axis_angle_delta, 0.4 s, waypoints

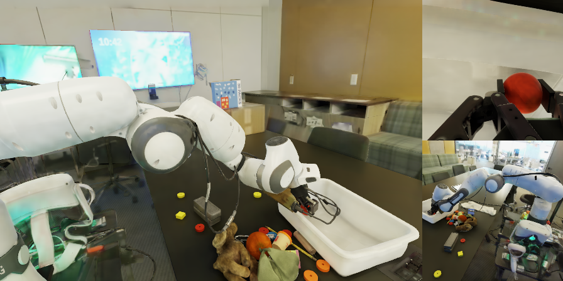R 857 46 36, 44 -2 -90, 0 100 -2, 40. Camera 262 -432 552, 39 87 -30, 91 -42 -6

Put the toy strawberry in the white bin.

position: 0.0 0.1 0.1; rotation: 0.92 0.06 -0.38 0.5; gripper: 5.9
